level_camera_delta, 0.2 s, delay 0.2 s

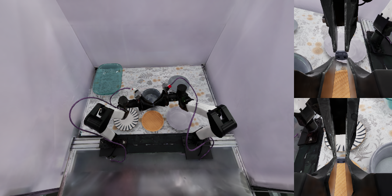R 39 747 407, -100 7 -6, -3 28 96, 15. L 15 763 400, 99 -9 7, 5 -22 -97, 20. Camera 941, -2 86 51, 100 2 0

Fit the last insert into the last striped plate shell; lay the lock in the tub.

R501498501501500500512 L501499499500500500480
